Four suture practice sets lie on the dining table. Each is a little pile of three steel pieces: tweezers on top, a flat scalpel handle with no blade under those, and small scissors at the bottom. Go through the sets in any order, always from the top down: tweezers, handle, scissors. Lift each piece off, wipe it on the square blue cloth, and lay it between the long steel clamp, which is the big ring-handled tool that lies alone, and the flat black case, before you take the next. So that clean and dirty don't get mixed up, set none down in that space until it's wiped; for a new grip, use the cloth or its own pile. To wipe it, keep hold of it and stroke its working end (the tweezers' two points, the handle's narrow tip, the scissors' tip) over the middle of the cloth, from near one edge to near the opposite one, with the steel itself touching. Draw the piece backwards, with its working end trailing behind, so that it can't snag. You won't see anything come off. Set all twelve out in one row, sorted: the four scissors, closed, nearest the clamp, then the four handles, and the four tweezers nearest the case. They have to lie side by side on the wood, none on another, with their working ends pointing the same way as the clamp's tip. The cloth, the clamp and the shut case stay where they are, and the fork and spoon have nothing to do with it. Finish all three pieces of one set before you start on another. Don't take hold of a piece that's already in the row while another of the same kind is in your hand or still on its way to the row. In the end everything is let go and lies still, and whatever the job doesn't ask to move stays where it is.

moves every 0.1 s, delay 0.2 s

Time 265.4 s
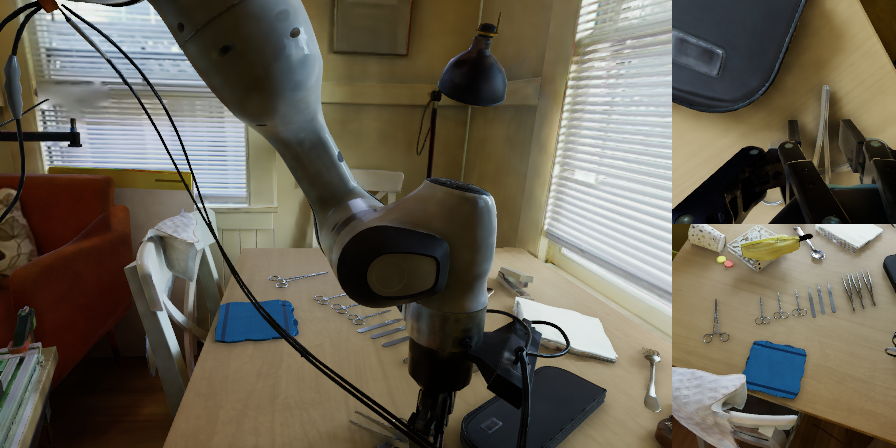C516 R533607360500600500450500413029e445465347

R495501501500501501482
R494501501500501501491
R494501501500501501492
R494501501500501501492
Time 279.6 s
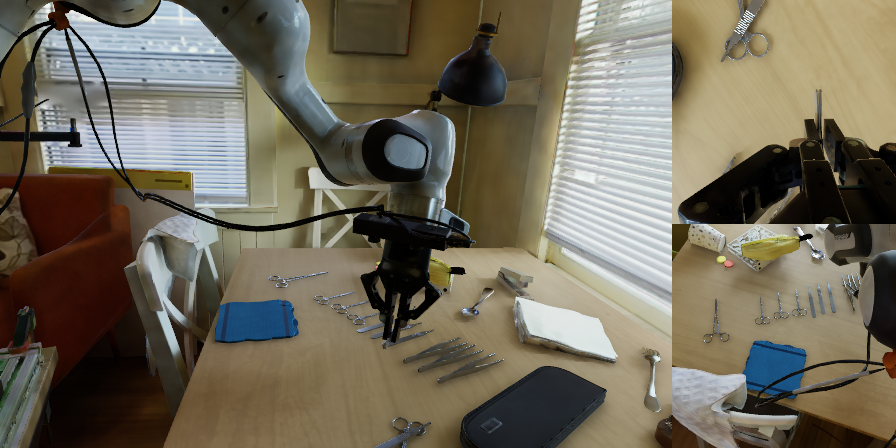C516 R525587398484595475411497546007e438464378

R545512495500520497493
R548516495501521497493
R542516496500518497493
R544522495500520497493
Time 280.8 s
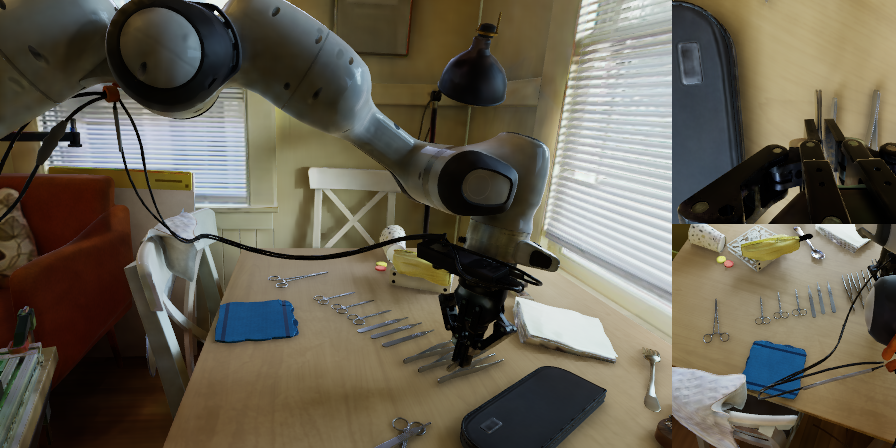C516 R553597396483598492445497583007e454490376

R507518497497503499493
R506518497497502499493
R505515496497502499493
R505515496498502499493
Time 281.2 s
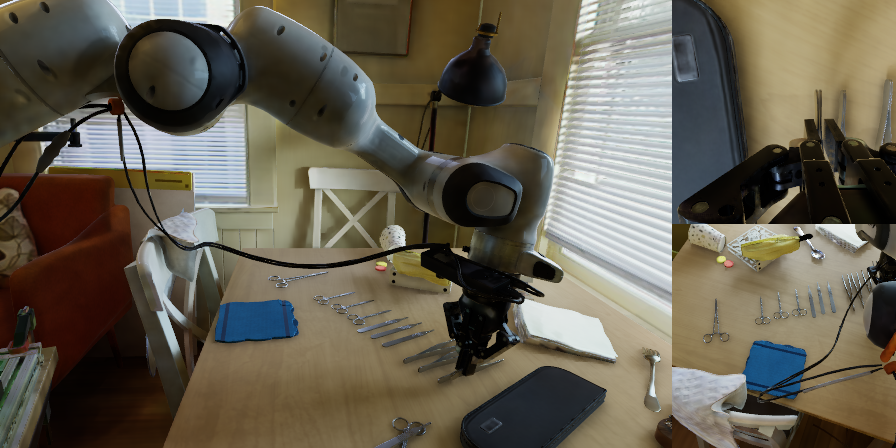C516 R554600397483598492447497585007e455495375

R505516496498502499493
R506515496498502499493
R506514496497502498493
R506513496497501498493
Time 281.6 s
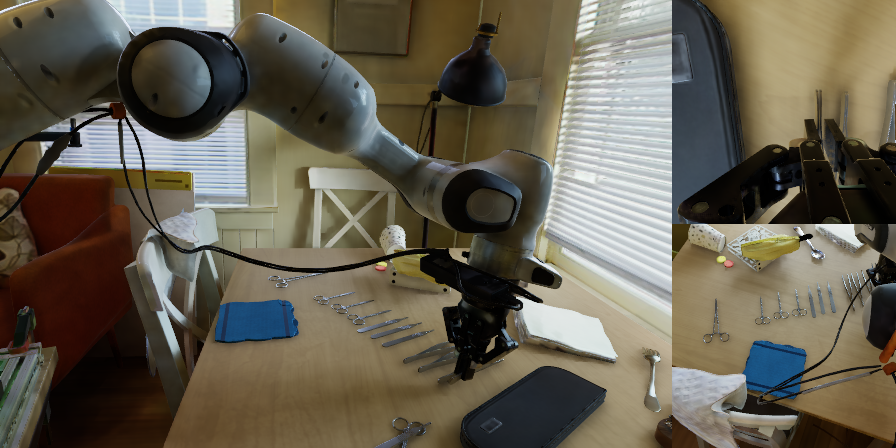C516 R554602397482598492447497585007e456496376

R506511496497501498493
R507510496498501498493
R507509496498501498493
R507509496498501498493
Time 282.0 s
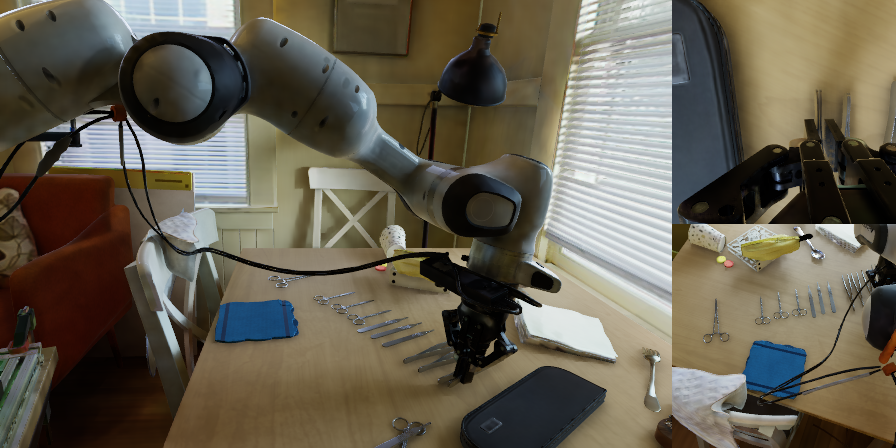C516 R554603397482598492447497585007e456497376

R506509496498501498493
R505507497
R504504499
R503501500
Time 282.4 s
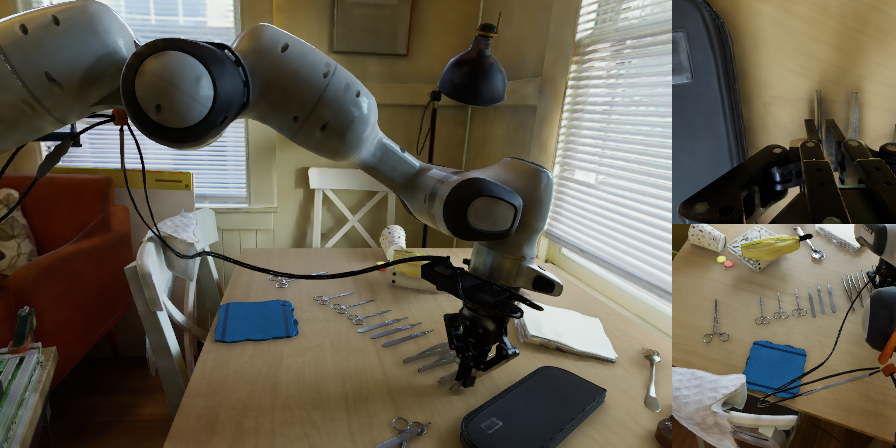C516 R555605396482598492448498585007e456499376

hold
hold
hold
R499500499499500500517
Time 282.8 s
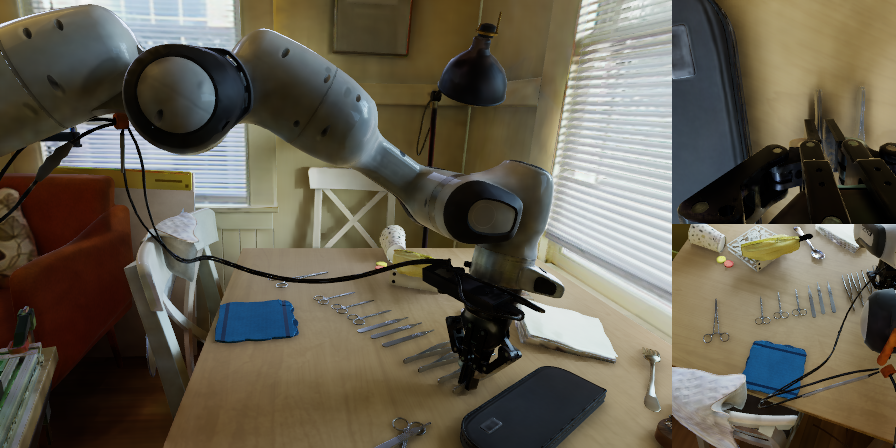C516 R556606396484598491448499586007e456500376

R499500499499500500517
R499500499499500500517
R499500499500500500508
hold
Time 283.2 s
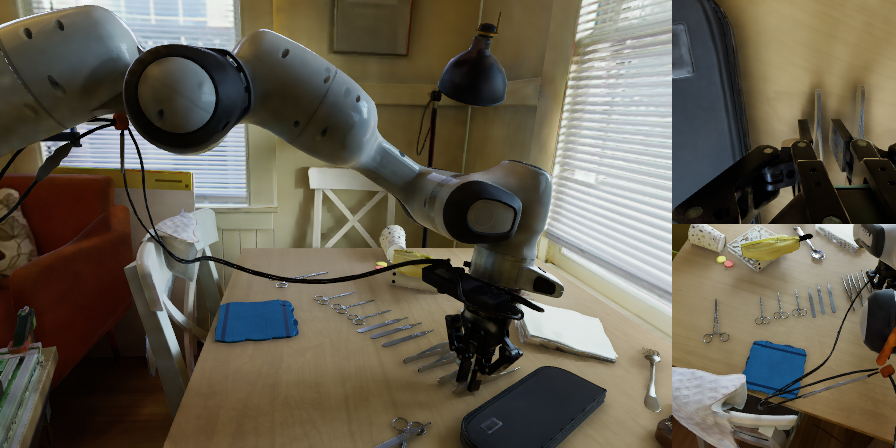C516 R556606396484598491448500586020e456500376

hold
R499499499
R498499499
R498499499
R498499499
R498499499
R498492499
R499485499
R499473499
R498464499
R487459492500500500506
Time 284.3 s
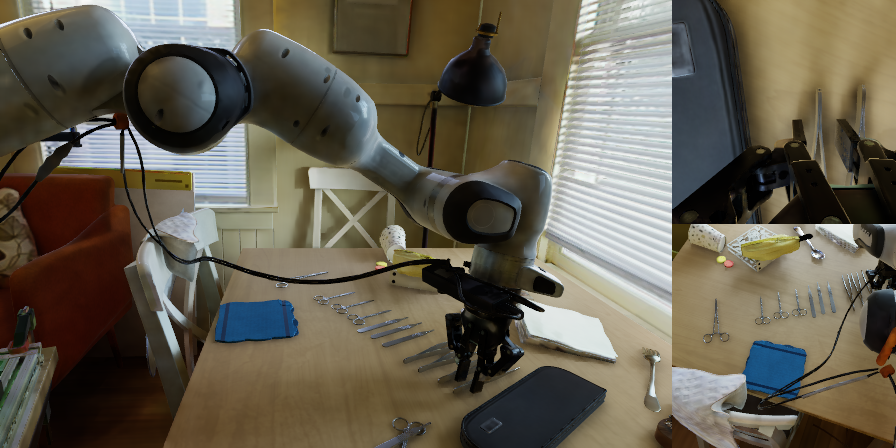C516 R556605396484598491448500586024e456499376

R476458484501500500506
R463468476501500500500
R454478470502499499500
R450487469503498499500
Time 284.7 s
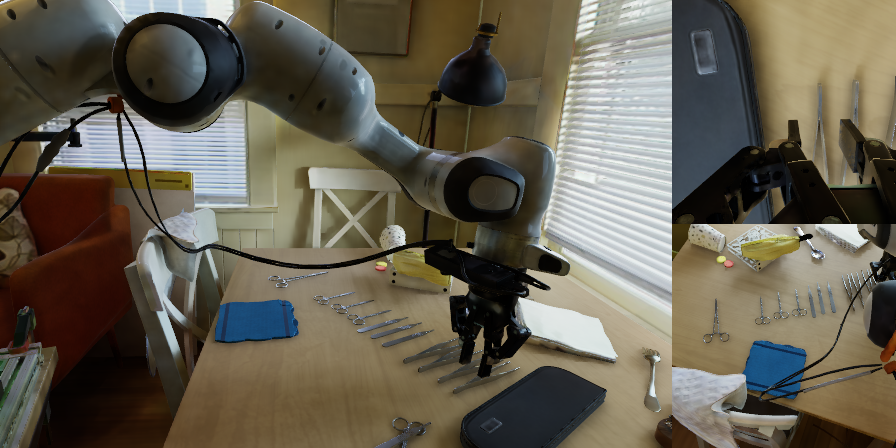C516 R556596394487599491449501586030e454491375

R446492468503497499500
R445493468503497498500
R445493468503497498500
R454491475503497498500
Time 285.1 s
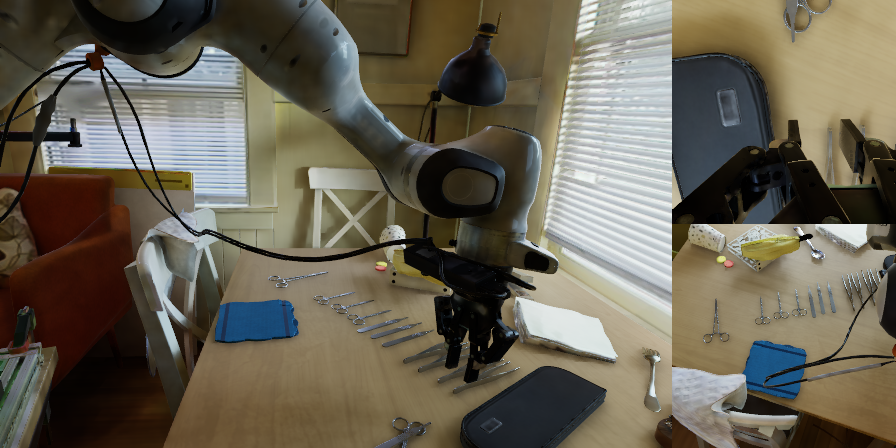C516 R547594385490599492450502587030e448475373

R455490475504497498500
R456490474504497498500
R454490471504497497500
R461491476504498498500
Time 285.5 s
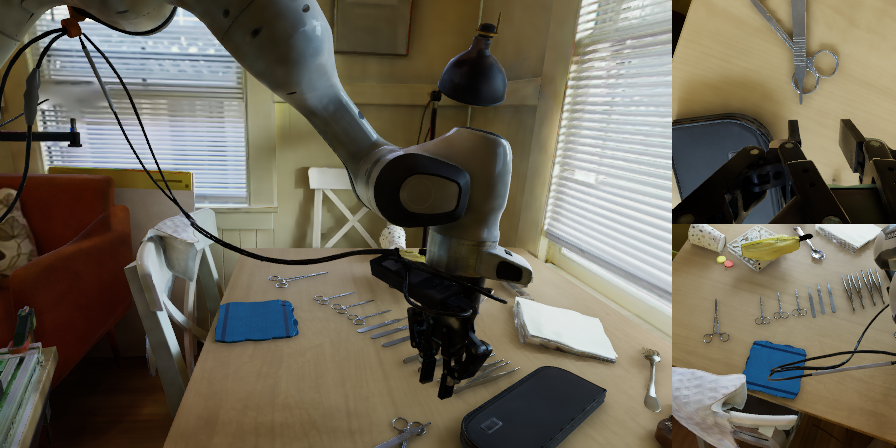C516 R536594377492599494449502586030e442464369

R460490476504498497500
R460490475504498496500
R461490475504498496500
R461497475505498496500
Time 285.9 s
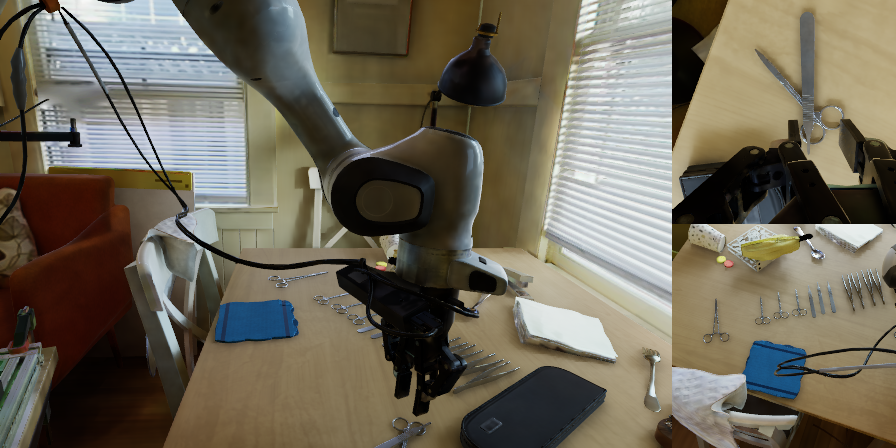C516 R526594369495600495449501586030e436457365

R464503477505498496500
R474503486505498497500
R483509494504498498500
R493513501503498499500
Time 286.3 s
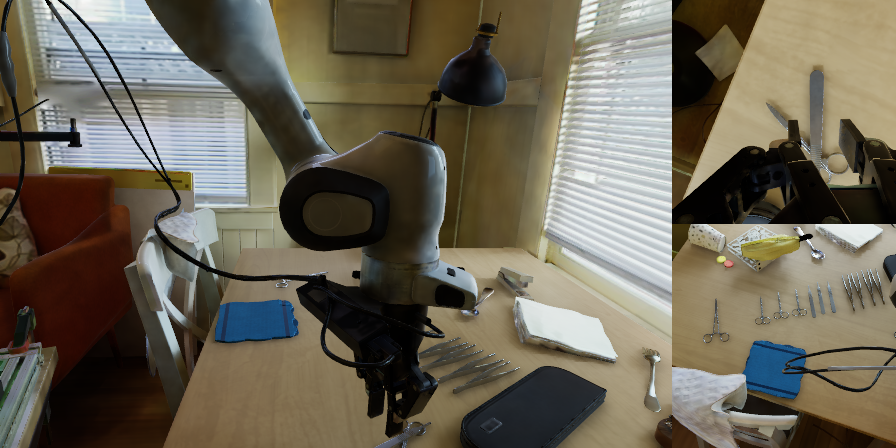C516 R517596360498600497448502586030e431452362

R498515505503499499500
R502514505503499499500
R503516504503499499500
R504515503
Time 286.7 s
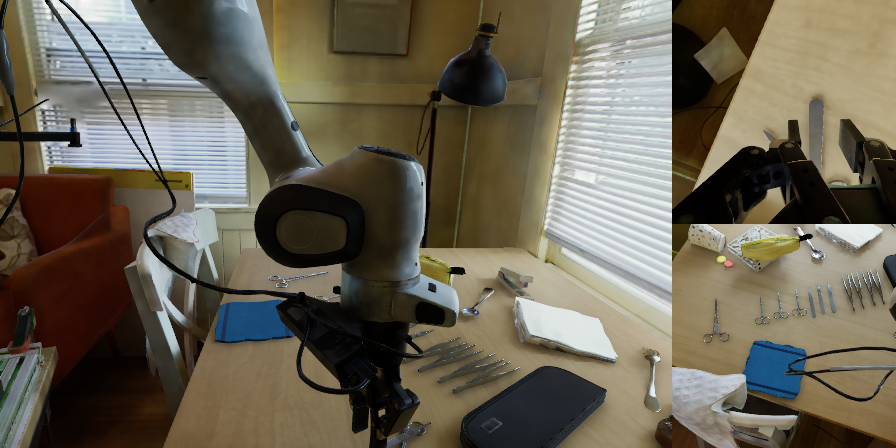C516 R513599359499600498448502585030e431452361

R505514502
R505512502
R506511502
R506509502
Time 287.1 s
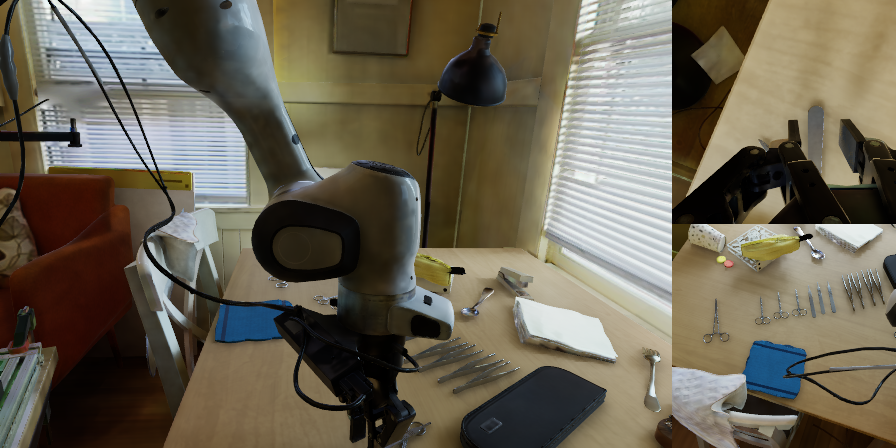C516 R512603359500600498448502585030e433453362

R507507503
R507506503
R507505503
R508505503
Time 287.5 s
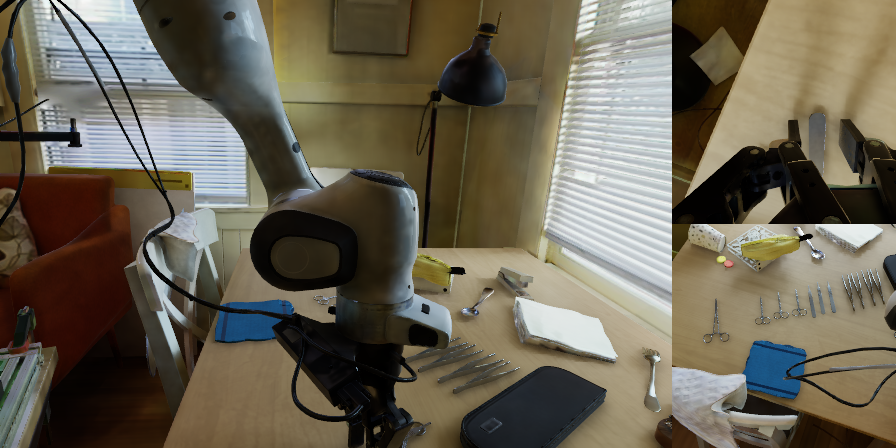C516 R512606359500600498448502585030e434454362

R508505502
R508504502
R508504502
R508503503
